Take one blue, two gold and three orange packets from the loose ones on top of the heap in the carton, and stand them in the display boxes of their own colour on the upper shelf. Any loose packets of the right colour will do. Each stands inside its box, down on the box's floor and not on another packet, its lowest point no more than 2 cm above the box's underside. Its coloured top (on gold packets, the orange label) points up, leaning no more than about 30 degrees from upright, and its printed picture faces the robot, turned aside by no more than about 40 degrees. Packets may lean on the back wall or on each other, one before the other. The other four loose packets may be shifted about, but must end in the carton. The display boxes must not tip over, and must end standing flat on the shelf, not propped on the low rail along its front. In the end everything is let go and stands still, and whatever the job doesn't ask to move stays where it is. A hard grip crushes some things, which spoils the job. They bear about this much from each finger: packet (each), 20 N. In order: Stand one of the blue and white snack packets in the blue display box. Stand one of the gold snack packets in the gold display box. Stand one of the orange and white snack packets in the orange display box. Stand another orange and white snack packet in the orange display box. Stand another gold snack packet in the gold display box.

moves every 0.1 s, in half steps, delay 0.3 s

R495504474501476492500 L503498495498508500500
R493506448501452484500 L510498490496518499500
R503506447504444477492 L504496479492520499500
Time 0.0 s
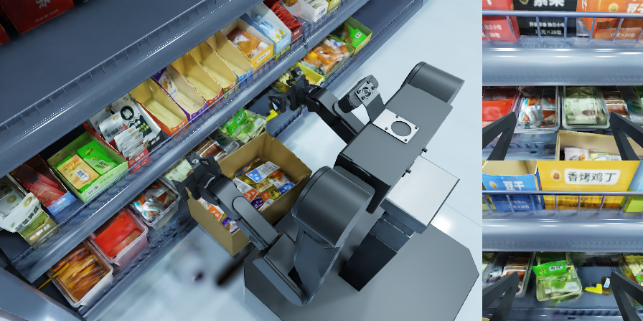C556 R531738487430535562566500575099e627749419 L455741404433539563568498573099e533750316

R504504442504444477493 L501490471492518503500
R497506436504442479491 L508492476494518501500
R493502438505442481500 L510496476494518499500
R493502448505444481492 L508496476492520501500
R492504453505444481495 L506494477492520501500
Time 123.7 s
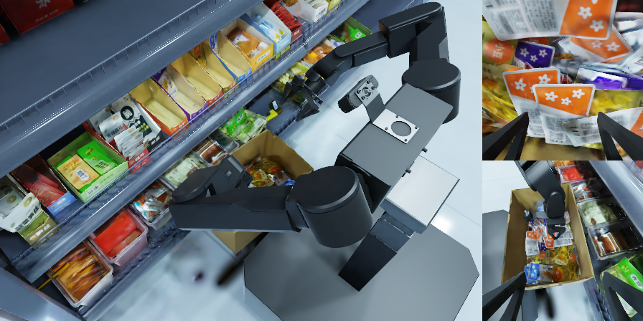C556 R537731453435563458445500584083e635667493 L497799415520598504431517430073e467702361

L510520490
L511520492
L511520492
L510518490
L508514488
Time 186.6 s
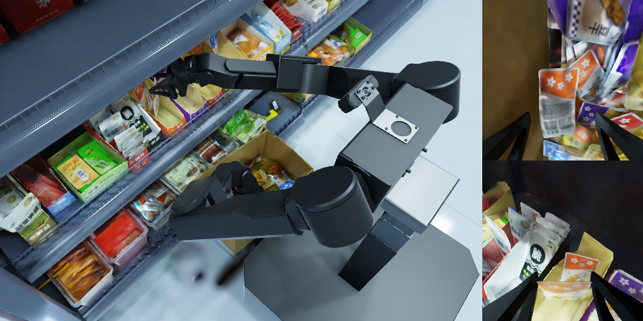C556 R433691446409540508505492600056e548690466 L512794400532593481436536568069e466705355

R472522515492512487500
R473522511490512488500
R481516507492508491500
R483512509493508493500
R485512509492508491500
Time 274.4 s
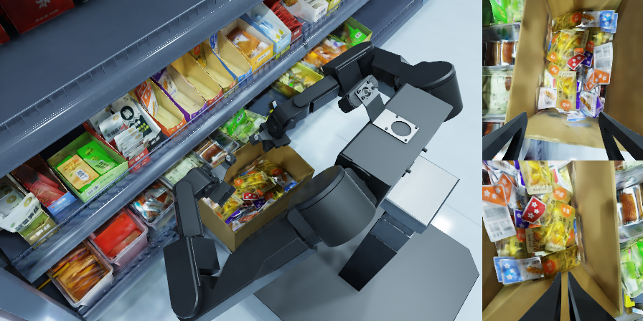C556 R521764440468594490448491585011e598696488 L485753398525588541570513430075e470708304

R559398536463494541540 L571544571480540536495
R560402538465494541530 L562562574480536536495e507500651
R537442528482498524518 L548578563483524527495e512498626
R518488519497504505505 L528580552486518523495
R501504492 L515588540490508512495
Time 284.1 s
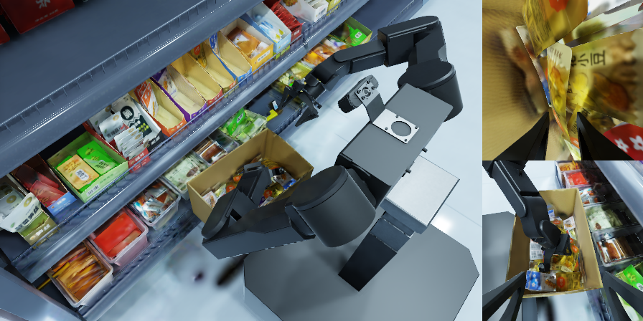C556 R536732449435561454442499581083e637677491 L506802435480584551524555420029e482727350

L504494501515508493500
L504494501515508495500
L504496501510506498500
L504498499
L504500499
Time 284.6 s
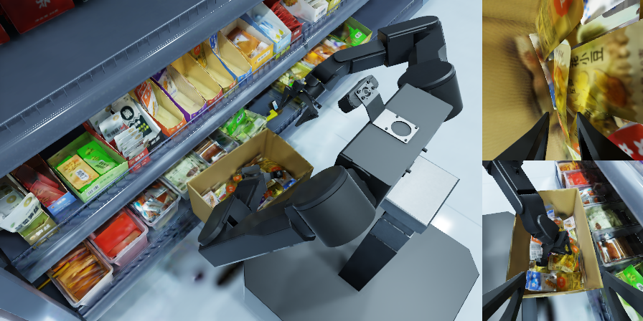C556 R536732449435561454442499581083e637677491 L506801435488577563522564426029e480726345

L506498501
L504498499
L504498499
L504498501
L504498501
L504498501497506509500
L504498501493512518500
L504498501491514520500
L506496509494516521500
L512498510491504516500
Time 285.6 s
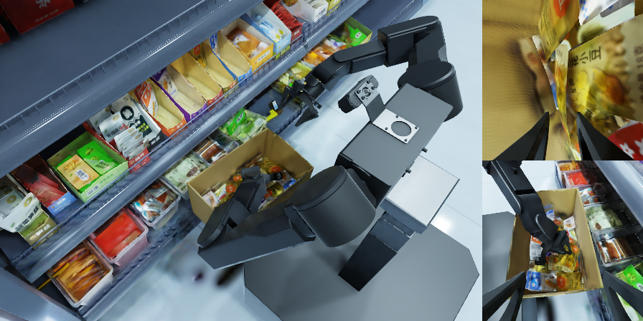C556 R536732449435561454442499581083e637677491 L506802434487576564515565425029e480726345

L511498506488490512500
L512498508492484503500
L511500506496482499500
L506504501500482488500
L508506499504484479500
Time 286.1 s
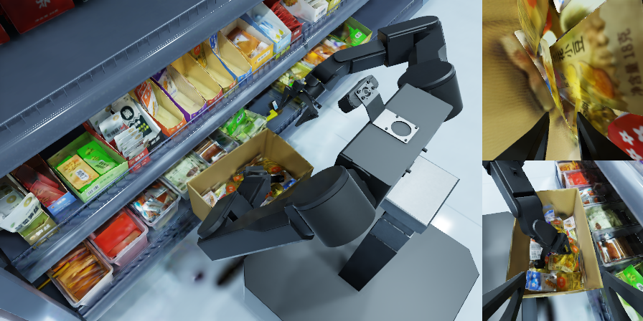C556 R536732449435561454442499581083e637677491 L505801435476578558505561421029e480725349

L501510492506484479500
L498512488506482479500
L491516481504482479500
L486516480502482479500
L489516482500488488500
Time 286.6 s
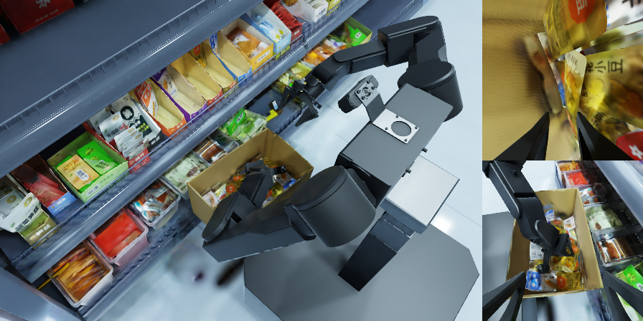C556 R536732449435561454442499581083e637677491 L507799438478577560523564426029e483728348

L491516483497496496500
L495516485494498499500
L493516483494498499500
L491514485
L491514485
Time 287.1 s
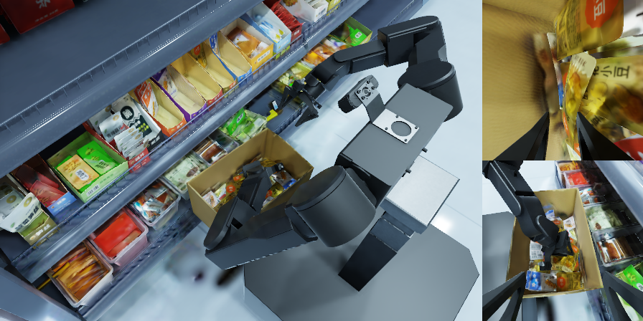C556 R536732449435561454442499581083e637677491 L507799437482576562536564432029e484729344

L494512487
L496510491
L497508494
L495506497
L498504498
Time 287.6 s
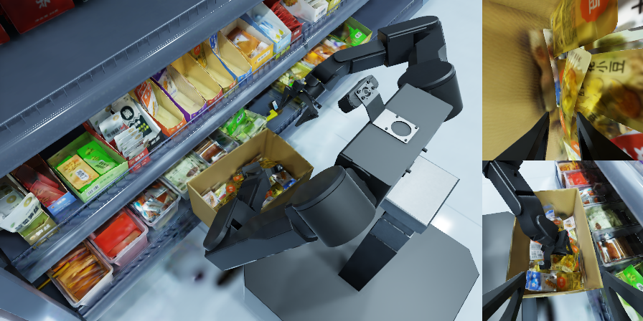C556 R536732449435561454442499581083e637677491 L507800436482577561536563431029e483729344

hold
hold
hold
hold
hold
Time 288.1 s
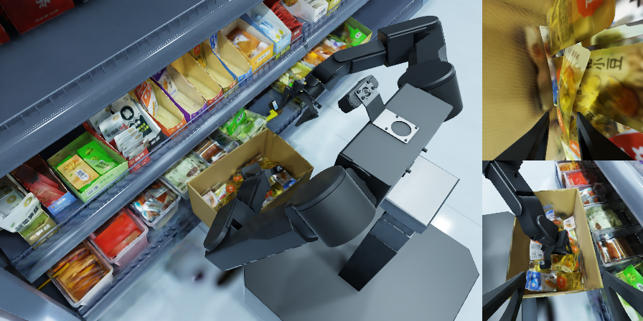C556 R536732449435561454442499581083e637677491 L506801436482578560536562431029e484729344

hold
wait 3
L504478489
L506458479
L511420470504498487500
L517394471508496476500
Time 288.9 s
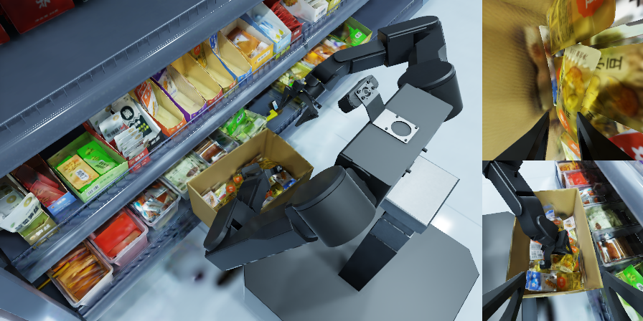C556 R536732449435561454442499581083e637677491 L506801435482578559537562430029e483729342

L511374470511494472508
L510370464511492468508
L496374454512492467514
L486382446512492465510
L466396433510490464516
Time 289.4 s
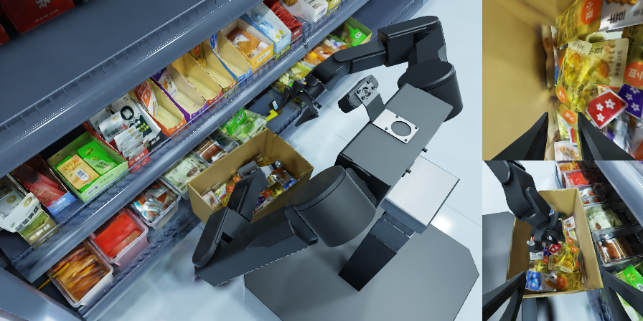C556 R536732449435561454442499581083e637677491 L506784425492582557552552432033e477724330

L455406431510490464511
L444416427506488466516e485428395
L444422425506488466511e492424398
L444422427508488466516
L441426421504488467511
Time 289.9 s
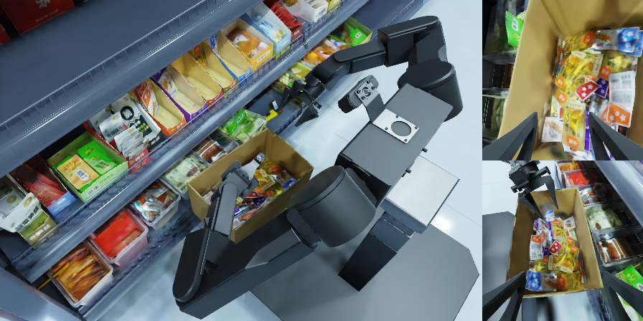C556 R536732449435561454442499581083e637677491 L499760409515577562575532442056e470709307

L437430422502488467516
L435436422502486467511
L447468453499488484506
L470496479496494501500
L503504504
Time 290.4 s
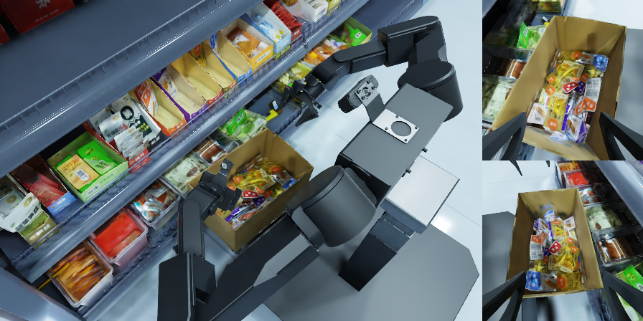C556 R536732449435561454442499581083e637677491 L487741391535564568587505450080e469689286

L509502506
L509502506
L509502506
L507500505
L505500503
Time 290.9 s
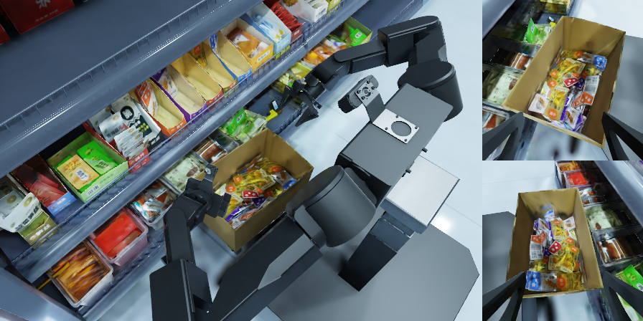C556 R536732449435561454442499581083e637677491 L481738386534564569589500455083e470682281

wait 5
R494526491513498481495
R489552482528494463495
R479550459529488458495
R475542460530488462495
R479542463530488462495
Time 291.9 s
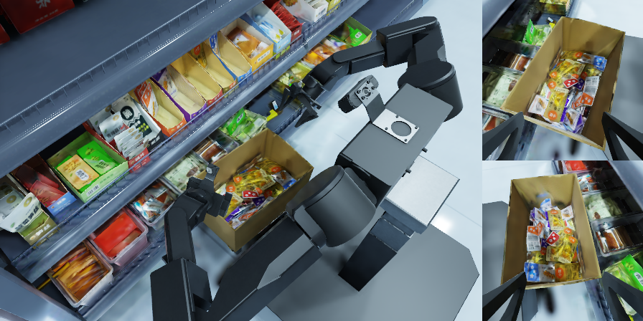C556 R537738450442572461443499582080e633678492 L482738386535564569589501454083e469683282

R482550465530488460495
R476556470531490460495
R476564480533492458495
R480578489531494460495
R479588496532494464495
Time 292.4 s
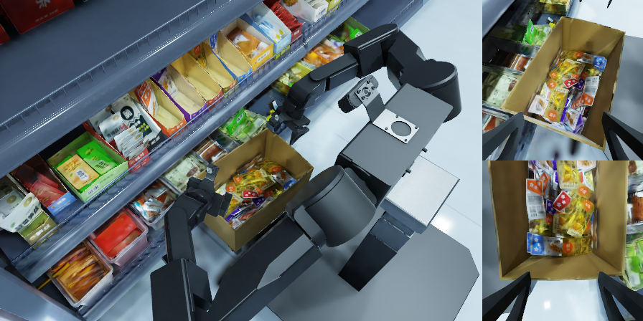C556 R534752441478596481436501577071e608686493 L482738386535564569589501454083e469683282

R489596504525496471495e394512464
R493598507519498478495e411508465
R505596526516500485495
R497592531509504494495
R505598530506504497495
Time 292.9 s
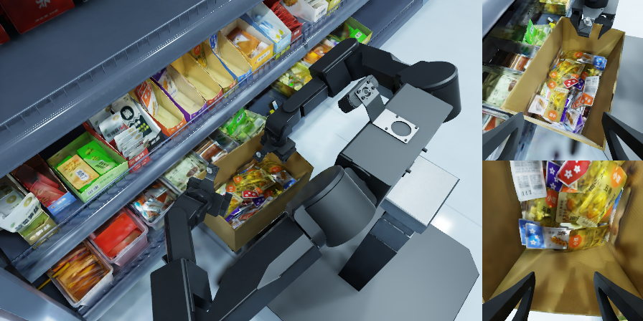C556 R532773436510600503432505573062e581695485 L482738386535564569589501454083e469683282

R520608519503502495495
R515566514503502495495e487522482
R506524513504502497495e488502492
R497502507502500500495
R491496508502500502495
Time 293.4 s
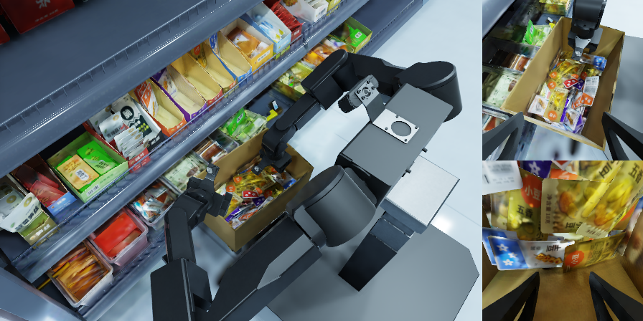C556 R532794439513599506433504574053e575701480 L482738386535564569589501454083e469683282

R491496508
R494496509
R493496507
R495498507
R497500505
